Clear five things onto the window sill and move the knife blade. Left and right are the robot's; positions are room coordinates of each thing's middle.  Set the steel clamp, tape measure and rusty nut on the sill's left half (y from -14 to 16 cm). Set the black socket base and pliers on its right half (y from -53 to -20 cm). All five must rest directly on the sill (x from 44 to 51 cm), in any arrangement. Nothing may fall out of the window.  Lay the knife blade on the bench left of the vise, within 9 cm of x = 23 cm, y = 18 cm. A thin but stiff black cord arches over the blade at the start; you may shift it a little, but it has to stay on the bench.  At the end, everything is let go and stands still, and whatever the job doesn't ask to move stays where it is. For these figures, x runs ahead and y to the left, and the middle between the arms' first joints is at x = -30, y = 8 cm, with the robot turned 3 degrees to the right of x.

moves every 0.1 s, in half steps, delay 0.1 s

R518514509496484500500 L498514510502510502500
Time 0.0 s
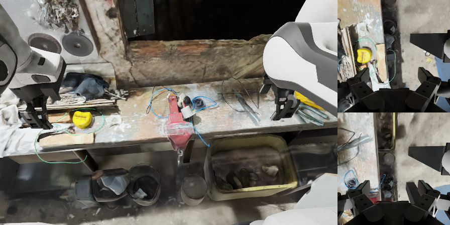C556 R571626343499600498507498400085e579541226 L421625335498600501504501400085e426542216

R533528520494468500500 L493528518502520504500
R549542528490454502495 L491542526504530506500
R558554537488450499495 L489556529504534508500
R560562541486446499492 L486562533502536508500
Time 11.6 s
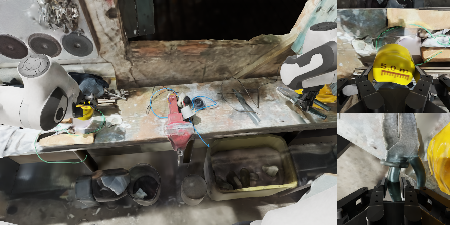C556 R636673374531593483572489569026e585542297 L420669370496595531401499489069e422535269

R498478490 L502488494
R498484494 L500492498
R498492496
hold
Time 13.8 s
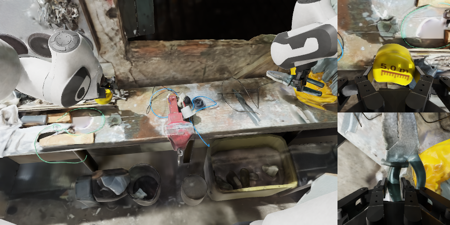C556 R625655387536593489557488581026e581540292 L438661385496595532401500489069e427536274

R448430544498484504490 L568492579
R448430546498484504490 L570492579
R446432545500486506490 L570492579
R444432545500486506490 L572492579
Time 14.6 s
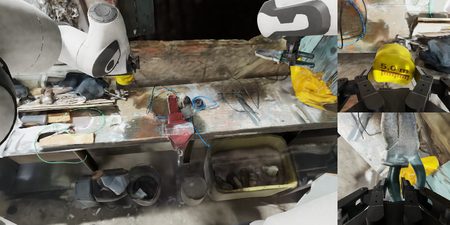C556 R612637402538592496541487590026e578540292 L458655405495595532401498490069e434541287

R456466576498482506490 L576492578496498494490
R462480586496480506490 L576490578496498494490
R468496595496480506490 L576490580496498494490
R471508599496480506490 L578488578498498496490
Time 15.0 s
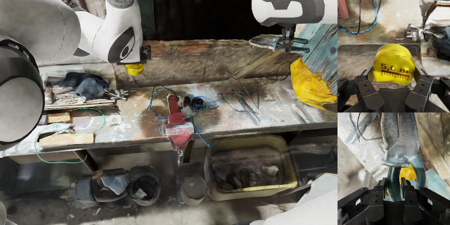C556 R607629413538592501530487595026e577542296 L468652416495595532401498490069e439546294

R479518601496482506490 L578488578498498494490
R485526601496482506490 L580488578498498494490
R491532602496484506490 L580488578496498494490
R497536600498484506490 L578488578496498494490
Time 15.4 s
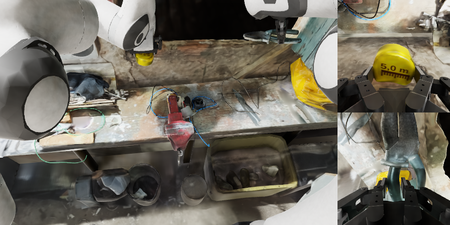C556 R605632425539592504519488597026e576547306 L478648425494595532401497490069e443551300

R501540600498484506490 L580488578496498494490
R503542600498484508490 L580488580496498494490
R503542602500484508490 L582490580496498492490
R503544602500484508490 L584490580496498492490
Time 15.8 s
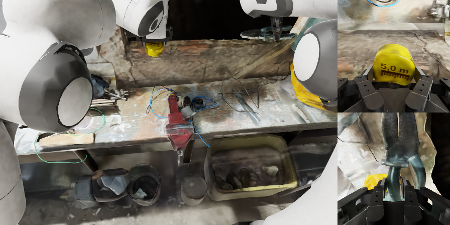C556 R606636436539592505512489599026e576554315 L487645433493595532401497489069e447558306

R501546600502484508490 L584490580496498492490
R499548596502484508490 L584492580496500492490
R498556582502488508490 L573514574498500492490
R497560566502490508490 L561534567498500492490
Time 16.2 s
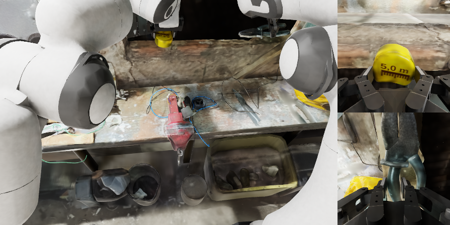C556 R608644448538592508503490599026e578565325 L498641444493595531401496489069e453570315

R494546548502494508490 L542540548498500492490
R492542536504496510490 L528546537496500490490
R491534530504498510490 L521542529496500490490
R491532524504498510490 L515536523496500490490
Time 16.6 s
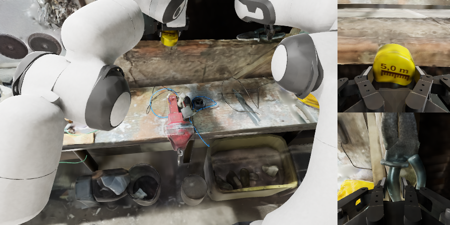C556 R608651452538592508501491600026e578571329 L502648449492594532401496489069e456581320

R491528522504500508490 L511530519496500490490
R491526520504500508490 L509526516496500490490
R491524520504500508490 L505524514496500490490
R493524520504500508490 L505522514496500490490
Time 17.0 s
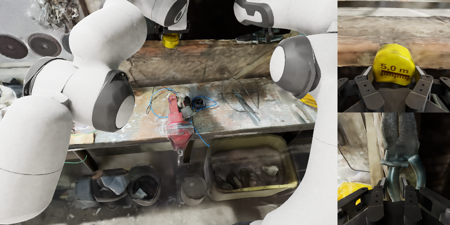C556 R608654453538592508500491600026e578573330 L502651451492594532401496489069e457586322

R493520520504500508490 L505520512496500490490
R491518516504500508490 L506520506496500490490
R491518512504500508490 L504520502496500490490
R491516512504500508490 L504516500496500490490
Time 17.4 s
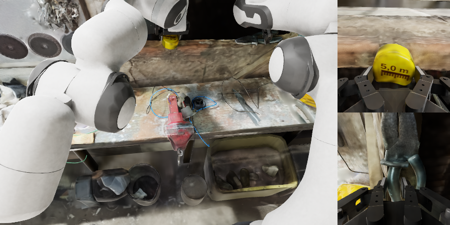C556 R608656453538592508500491600026e579573331 L502653452492594532401496488069e457587322

R492512510504502508490 L504512500496502490490
R492510510504502508490 L504512502496502490490
R492510510504502508490 L506510502496502490490
R492508510504502508490 L506510502496502490490
R492508510504502508490 L506510502496502490490
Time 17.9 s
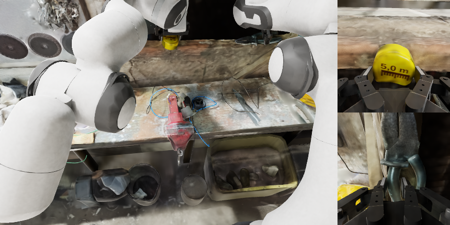C556 R608657453537592509500491600026e579574331 L502654451493595531401496488069e457588323

R492508508504502506490 L504510502498502492490
R496506508 L504508504498504494490
R496504504 L504504502
hold
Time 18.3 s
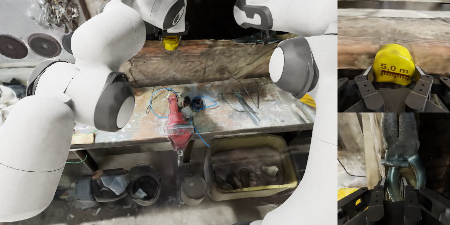C556 R607658454535593510501489599026e579574331 L502655452496595530401500488069e456588323

hold
hold
hold
hold
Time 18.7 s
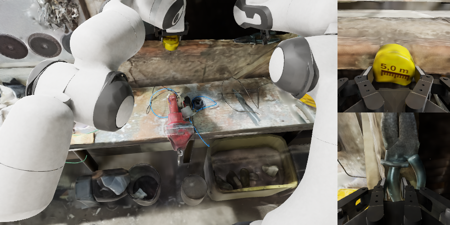C556 R607658454535593510501489599026e579574331 L502655452497595530401500489069e456588323

hold
hold
R500500502500500500518 L500500500500498500516
R500500502500500500518 L500500500502498500516
R500500502500500500518 L500500500502498500516
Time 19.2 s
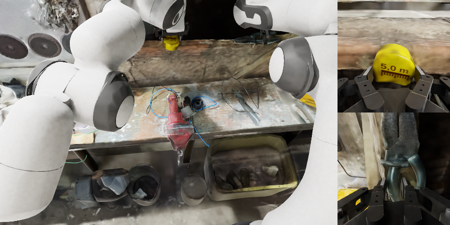C556 R607658454535593510501489599032e579574331 L503655452497595530401500489073e456588323

R500500500500500500512 L500500500500498500512
R500506496
R500510494 L498502498
R500508494 L498502498
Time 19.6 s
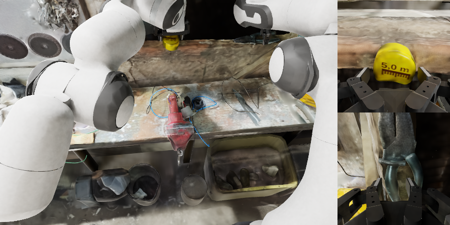C556 R607657455535593511501488599044e579574331 L503654452497595531401501489085e456588323

R500506494 L498502498
R500504496 L498502498
R500502496 L498502498
hold
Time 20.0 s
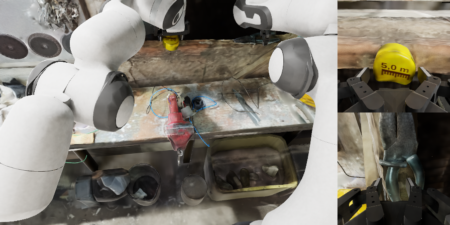C556 R607658454535593510501489599044e579575331 L503655452497595530401501489085e456588323

R494484492 L498488492
R489470487 L499476486
R477446479 L499452478
R465424470 L499430470
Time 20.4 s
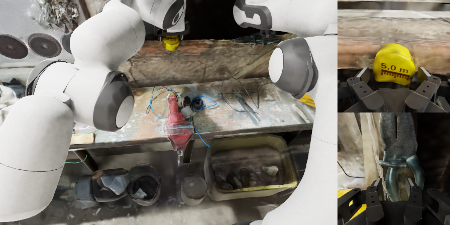C556 R606657455534593511501488599044e579573330 L503654452497595531401501488085e456587323

R446426449498504506500 L490424455500494502500
R433440431496504510500 L479426443498488504500
R424460414495506512500 L459450434498476504500
R424474406493506512500 L443472429498468506500
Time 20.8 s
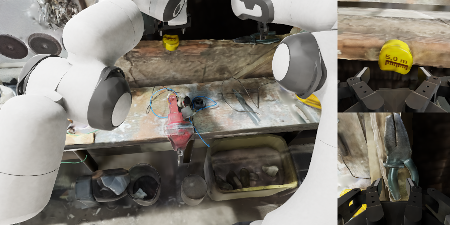C556 R600649452531594511502488599044e578569327 L503645450497595531401502485085e455581320

R425484402493508512500 L429492427500460508500
R425488402495506514500 L423504426500456508500
R427496402497506514500 L421508428502454508500
R428504405497506514500 L421510428504454508500
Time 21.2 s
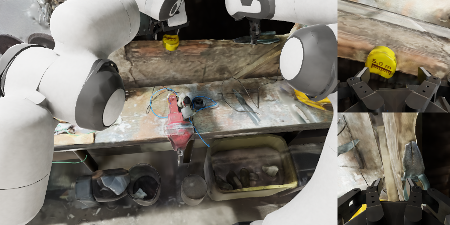C556 R586647441524597507507491599044e576560320 L495644441490596527408501461085e455571314

R430514409499506514500 L423510430506454510500
R432522411499506514500 L425512430506454510500
R434530415499506514505 L429516433506454508500
R438536417499506512505 L431520435506454508500
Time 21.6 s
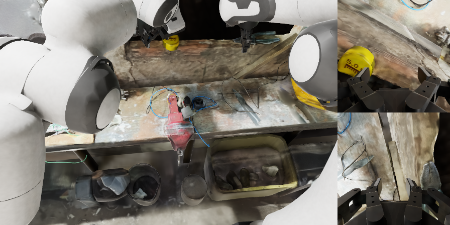C556 R576651431516599505511493599044e575554315 L486647434481595523421499438085e454565310

R438538419501506512507 L431524439506456508496
R438538419501506512500 L433528441504456508500
R438536419501506514500 L435532443504456508492
R440534419499506514500 L437534443504454508500
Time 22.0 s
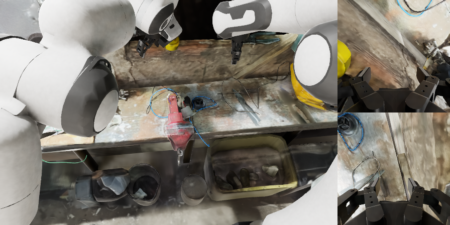C556 R566659423509600505514494599051e574551311 L478653428474595518440499420080e454563308

R440532419499506512500 L439538443504454508492
R440532421501506512500 L441540441504454508500
R440534421501506512505 L443542443504454508492
R440534421501506512505 L443544445502454508500
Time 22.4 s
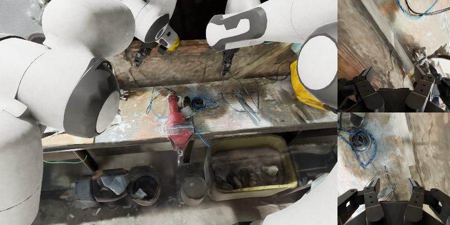C556 R557665415502600503518496598051e573549309 L472660423469594513459499409072e455562307

R442534421501506512507 L445546445502454506493
R442534421501506512500 L446548449502454506500
R461518438502506508500 L460536462502468504500
R465516442502504506500 L466536464500470504500
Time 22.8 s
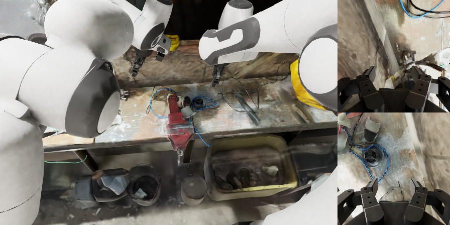C556 R547674406494600503521498598058e572548307 L464667416464593505485499401065e455562307

R468512448502504506500 L472534467500472502500
R466512448502504506500 L472534467500472502500
R476504457 L477528473500480502500
R480502461502502504500 L479524475500482502492
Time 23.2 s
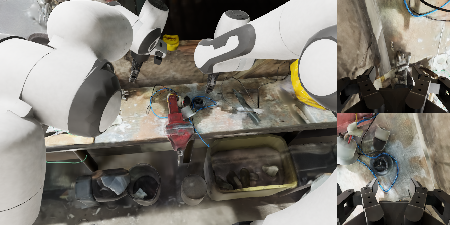C556 R541677401491600503523500597058e571548307 L461671413464593500498499400065e455563308

R484500465 L483522477500484502492
R486500465502502502500 L483520477500486502493
R486498465 L483518477500488502500
R488498467502502502500 L483518479500488502500
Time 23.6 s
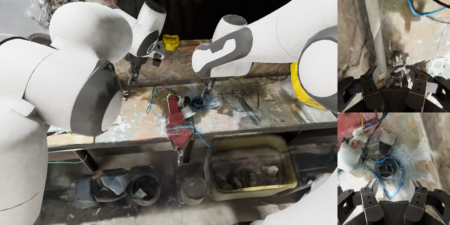C556 R539679399489599502524501597058e571548307 L459674412464593498506500400057e455564309

R487498469 L485516479500488502500
R487498469 L485516479500490502500
R489498469502500502500 L485516479500490502500
R491494474 L489514481500492502500
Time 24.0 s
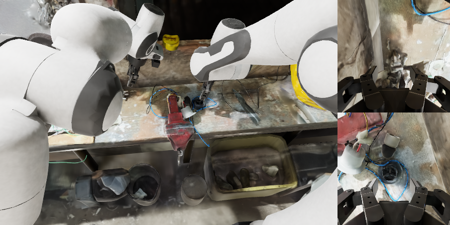C556 R537681397487599502525501597058e571548307 L458675411463593496511500401057e455564309

R497492478 L491510484
R501490482 L493508486
R503488482 L493506486
R503488482 L493504486
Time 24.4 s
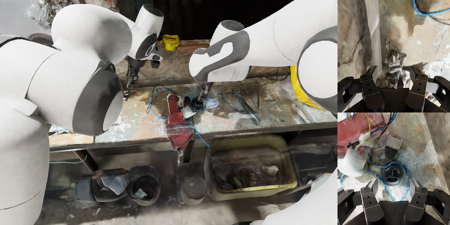C556 R536681396487599502526502597058e571548306 L457676410463593495513500401057e456564309

R503488482 L493504486
R503490484 L495504488
R501492488 L498502492
R498494492 L500500496
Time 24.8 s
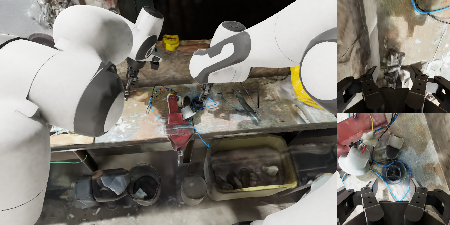C556 R536680394487599503526501597058e570547305 L456677409462592494514500401057e456564309

hold
L500496500
R502504504 L500496500
R502504506 L500496500
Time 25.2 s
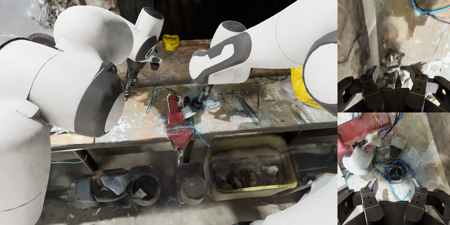C556 R536679393487599503525500597058e570546304 L456678409462592495514500401057e456564309

R502504506 L500496498
R502504504 L500496498
R500504504 L500496498
R498504504 L500496498
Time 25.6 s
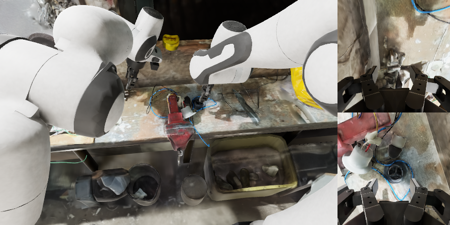C556 R537679394487599503525500597058e570546304 L456677409463593495514500401057e456564308

R498504504
R498504504
R498504504
R498504504
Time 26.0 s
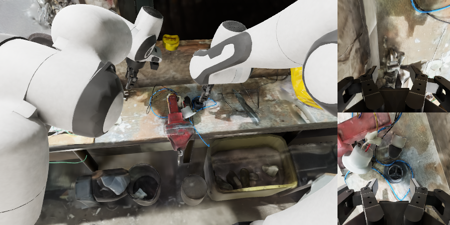C556 R536679394487599503525500597058e570547304 L456677409463593495514500401057e456564308

R498504504
R496522510 L492520504
R493538514 L484538507
R491552516 L478552507
R489558518 L474560509
R489554516 L476564509
R491544516 L479562511
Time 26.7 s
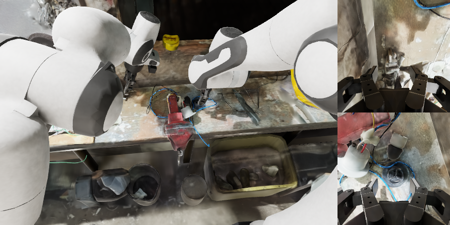C556 R536686394487599503525500597058e570549308 L454681408463593495514500401057e456564309

R495530514 L485552511
R495524514 L489546512
R497520512 L491540514
R497518512 L491536514
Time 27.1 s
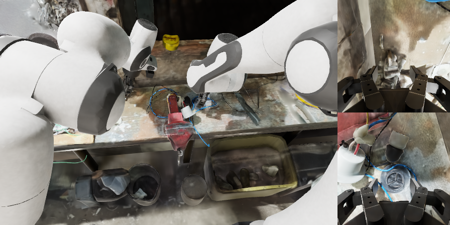C556 R535691395486599503525501597058e569552312 L451687407463593495514500401057e456566311

R498518510 L491534514
R497518512 L491534512
R497516512 L491534512
R500512508 L494530508
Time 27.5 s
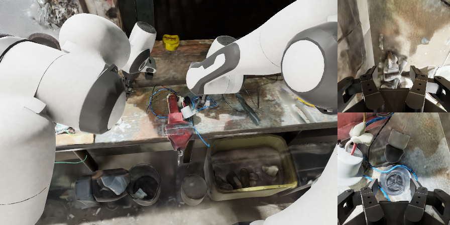C556 R534694395486599503525501597058e569553313 L450690407463593495514501401057e456567311

R500508504 L496526506
R502504504 L498520506
R502502504 L498518508
R502500504 L498516510
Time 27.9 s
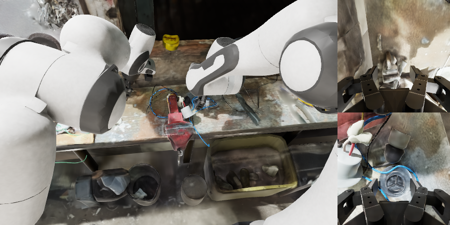C556 R534695395486599503526501597058e569554314 L450691407463593495514500401057e456568312

R502500504 L498516510
R502500504 L498516510
R502500504 L498514510
L500512510
L500508510
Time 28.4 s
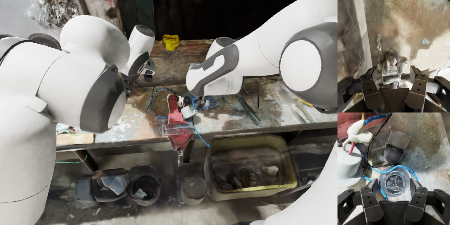C556 R534695395487599503524500597058e569554314 L449693407463593495514500401057e456568312

L502502510
L504500508
L502498504
hold
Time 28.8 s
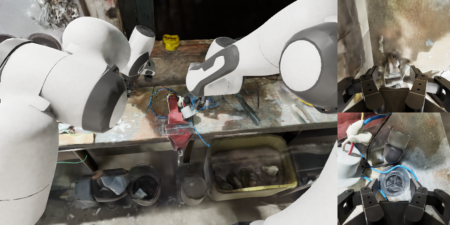C556 R534694395487599503525500597058e569554314 L450693408463593496514501401057e456569313

hold
L498498496
L498498496
L498498496
L498498496
L500498496
L500498498
hold
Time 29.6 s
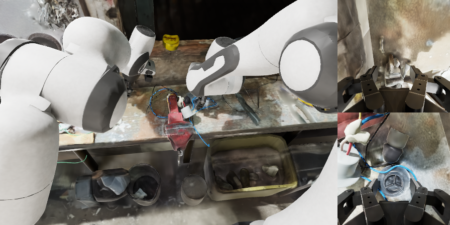C556 R535695395487599503525500597058e569554314 L449693408463593495514500401057e456570313

hold
R498500498500500500460 L500498500500498500460
R498500498500500500460 L500498500500498500460
R498500498500500500460 L500498500500498500460
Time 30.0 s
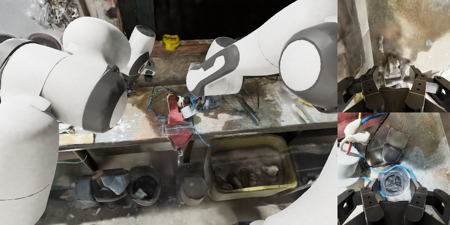C556 R535695395487599503525500597042e569554314 L449693408463593494514500401041e456570313

R498500498500500500460 L500502500500500500460
R498500498500500500466 L498504498500500500470
R498500498500500500466 L498506496500500500472
R498500498500500500466 L498506496500500500472
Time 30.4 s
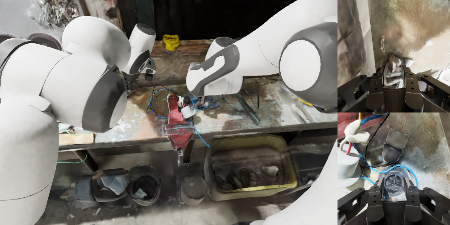C556 R534695395487599503525500597035e569554314 L450692408463593494514500401028e456570313

L498506496500500500472
L498506498
L498506498
L498506498
L498506498
R500494492509500486490 L504502496
R501490486517500475490 L508498496
